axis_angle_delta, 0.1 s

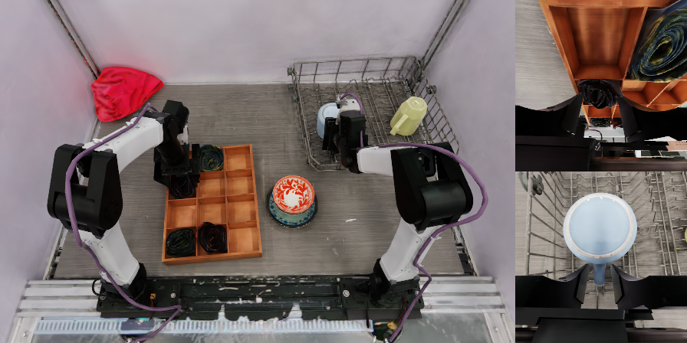R 461 -244 55, 83 0 -56, 0 -100 0, 44. L 306 221 62, 6 -1 -100, 9 -100 1, 70. Camera -114 -8 855, 50 1 -87, -1 -100 -2

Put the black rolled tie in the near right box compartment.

right position: -0.7 0.0 1.1; rotation: -0.30 0.57 0.77 0.6; gripper: 4.4
left position: -0.1 0.3 -0.3; rotation: 0.99 0.11 -0.04 1.0; gripper: 6.7
